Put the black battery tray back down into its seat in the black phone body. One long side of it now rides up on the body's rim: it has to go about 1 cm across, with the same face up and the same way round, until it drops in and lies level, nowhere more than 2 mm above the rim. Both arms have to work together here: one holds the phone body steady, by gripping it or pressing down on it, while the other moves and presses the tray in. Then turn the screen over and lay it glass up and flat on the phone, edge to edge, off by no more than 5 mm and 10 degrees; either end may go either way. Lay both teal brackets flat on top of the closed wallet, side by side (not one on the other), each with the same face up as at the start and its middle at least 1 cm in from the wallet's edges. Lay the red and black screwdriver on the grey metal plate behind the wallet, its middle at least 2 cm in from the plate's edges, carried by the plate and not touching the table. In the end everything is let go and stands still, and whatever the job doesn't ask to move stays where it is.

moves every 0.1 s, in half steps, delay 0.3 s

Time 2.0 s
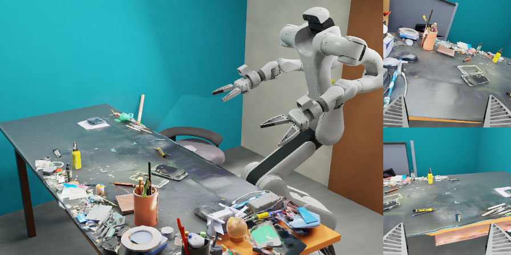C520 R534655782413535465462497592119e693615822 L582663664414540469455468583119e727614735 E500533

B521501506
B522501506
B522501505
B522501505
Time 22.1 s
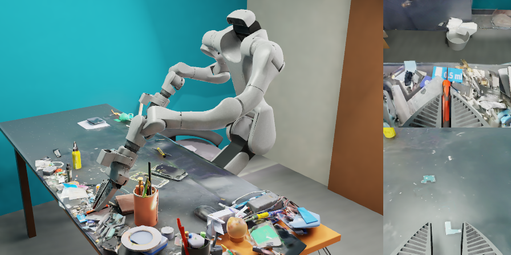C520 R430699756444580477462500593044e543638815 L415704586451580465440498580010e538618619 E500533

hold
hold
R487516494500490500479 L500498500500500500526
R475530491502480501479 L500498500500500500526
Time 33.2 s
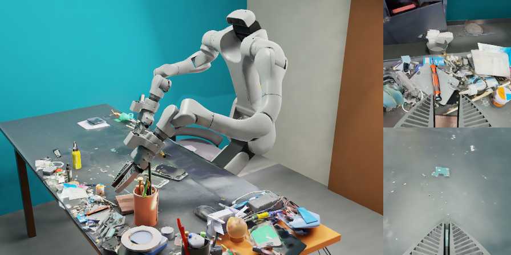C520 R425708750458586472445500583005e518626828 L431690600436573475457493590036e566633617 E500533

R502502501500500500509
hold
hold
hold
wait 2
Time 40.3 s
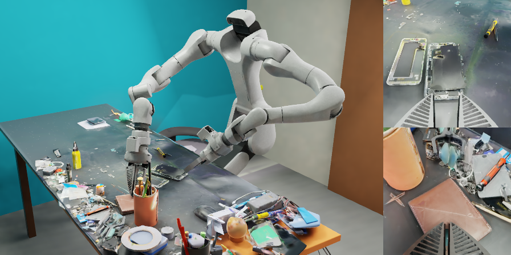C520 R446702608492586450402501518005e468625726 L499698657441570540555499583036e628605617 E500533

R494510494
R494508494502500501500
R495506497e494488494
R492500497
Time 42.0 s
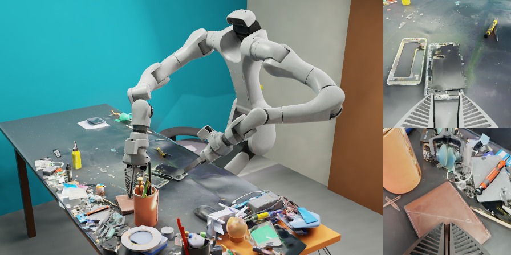C520 R445704606492587451402501518013e467622724 L499698657441570540555499583036e628605617 E500533

hold
hold
hold
hold
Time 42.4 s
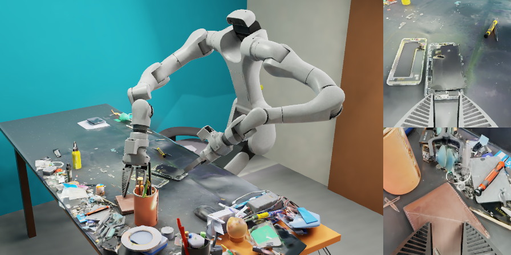C520 R444704606491587451402500518044e467622724 L499698657441570540555499583036e628605617 E500533

R500492500
R500484500
R487462530501490491500
R473444559503482485500
R454454573504484491500
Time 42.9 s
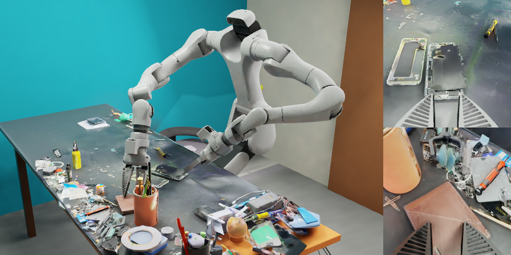C520 R445704606491587451402499518044e466621725 L499698657441570540555499583036e628605617 E500533

R453470570503484492500
R460482567503484492500
R456478562500486493500
R462480561500486493500
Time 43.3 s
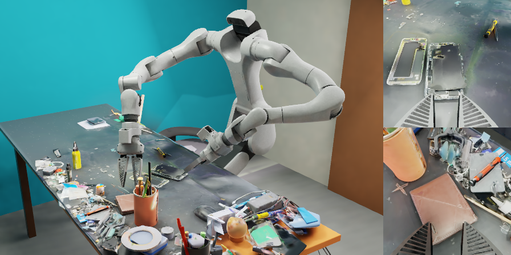C520 R442697617505588453401508506044e457615732 L499698657441570540555499583036e628605617 E500533

R460482560499488494500
R463484559499488494500
R465488563501488496500
R466486562499488497500
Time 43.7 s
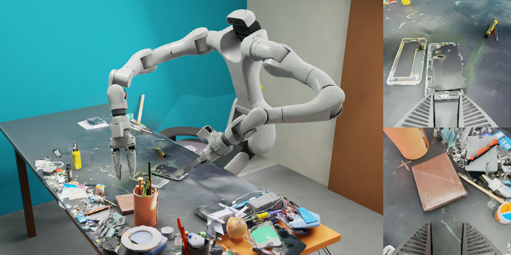C520 R436695632516588456401515495044e450609742 L499698657441570540555499583036e628605617 E500533

R467488560498488496500
R468490563498488496500
R465490563498490499500
R467490564498490499500
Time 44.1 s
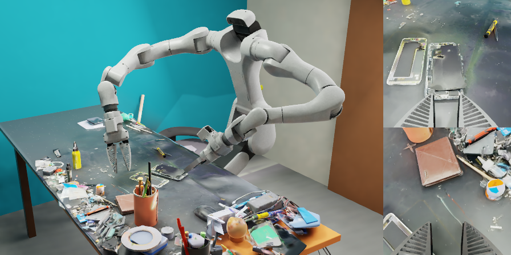C520 R431694645524588458403519485044e446605752 L499698657441570540555499583036e628605617 E500533

R471492565498490499500
R471494562497490501500
R471494565497490501500
R473494566497490501500
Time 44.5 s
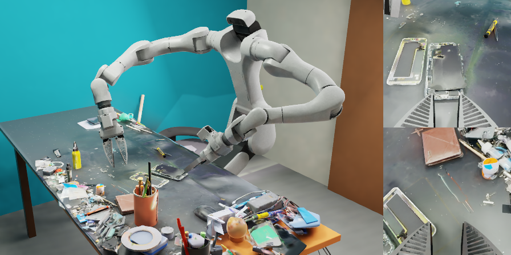C520 R425694659529587460405521477044e445602760 L499698657441570540555499583036e628605617 E500533

R474494564497492501500e505504542
R473496566497492501500e507504543
R479502568497492501500
R476502568498494503500
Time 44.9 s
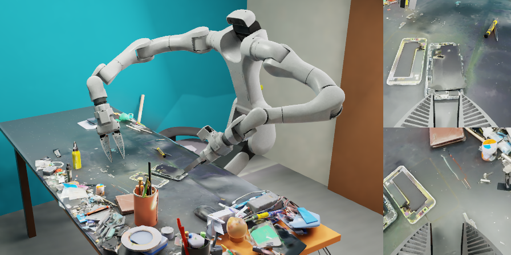C520 R420693673532587462407521470044e445601769 L499698657441570540555499583036e628605617 E500533

R478500569498494503500
R479500570498492503500
R478502569496492502500
R478502569495494504500
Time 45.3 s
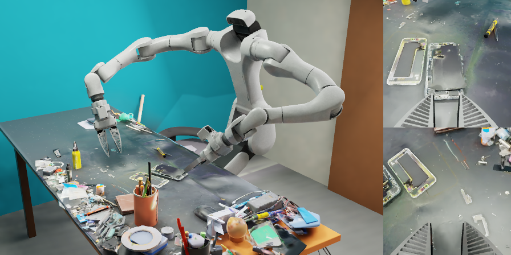C520 R415693686532587462408519465044e446601777 L499698657441570540555499583036e628605617 E500533

R478504572497496505500
R481502572497494505500
R481504572497494505500
R480504573497496505500
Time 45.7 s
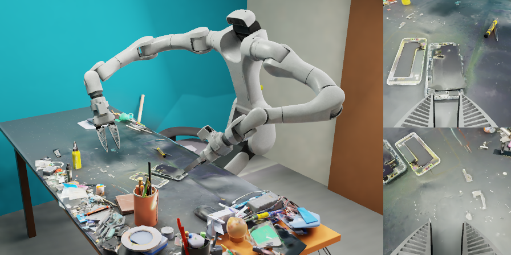C520 R411694700532587462410516460044e449601785 L499698657441570540555499583036e628605618 E500533

R481504572496496507500
R483506573496496507500
R483508573496496507500
R484508567496496507500
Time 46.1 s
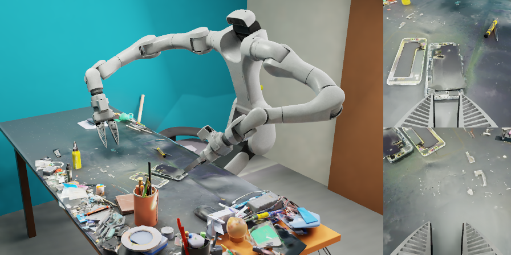C520 R407694714530587461411511456044e452600793 L499698657441570540555499583036e628605618 E500533

R491504547
R494506537498498503500
R494510534
R494510534498498503500
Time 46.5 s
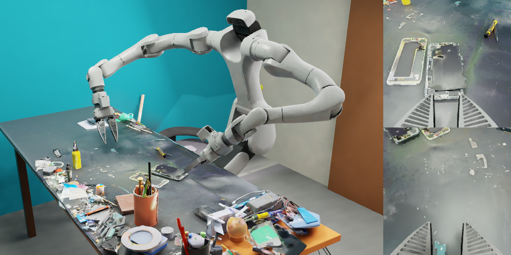C520 R404695726527587459412506453044e455600799 L499698657441570540555499583036e628605618 E500533

R495508526e503490509
R496506521498500503500e502488508
R483488501494500506500
R491492503
